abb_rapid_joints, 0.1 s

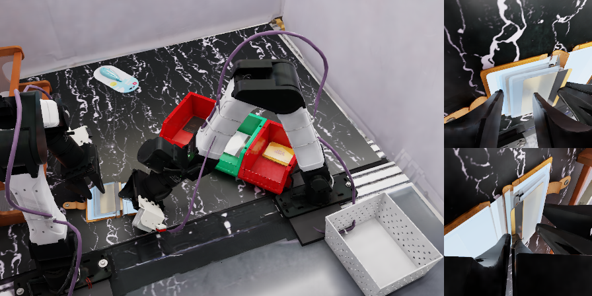R joints 72 111 48 23 -7 -95, 163 140 26, 12 76 -64, 10 63 77, 3. L joints -11 94 50 -46 20 -2, 208 204 29, -6 -33 -94, -14 -93 33, 31. Camera -579 169 964, 63 -24 -74, -36 -93 0
T_ROB_R: MoveAbsJ [72.3,110.9,47.6,23.3,-7.4,-95.3], vmax, fine, tool0;
T_ROB_R: g_MoveTo 3.0;
T_ROB_L: MoveAbsJ [-11.4,94.1,50.4,-46.5,19.7,-2.0], vmax, fine, tool0;
T_ROB_L: g_MoveTo 31.0;

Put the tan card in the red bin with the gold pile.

T_ROB_R: MoveAbsJ [72.0,108.7,46.0,21.7,-7.7,-95.5], vmax, fine, tool0;
T_ROB_R: g_MoveTo 0.0;
T_ROB_L: MoveAbsJ [-12.1,95.9,48.6,-43.1,20.1,-2.7], vmax, fine, tool0;
T_ROB_L: g_MoveTo 30.4;
